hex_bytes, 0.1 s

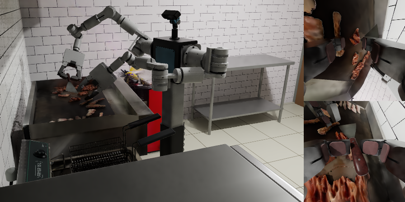R -619 591 2028, -6 64 -76, -92 -34 -21, 0. L -490 647 1920, -73 66 21, -63 -76 17, 71. Base. Camera 1069, 0 34 94, 100 0 0

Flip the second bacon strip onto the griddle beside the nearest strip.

800800800800800800FFF8017FC80E7FA8098014E7800800800
